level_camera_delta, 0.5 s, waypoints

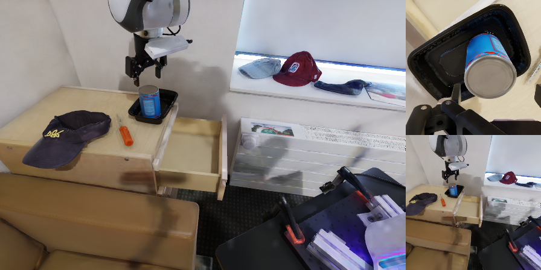R -176 329 652, -12 98 12, -66 1 -75, 89. Camera 478, 4 66 75, 100 -6 0

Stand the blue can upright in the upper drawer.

R496564510499502501501
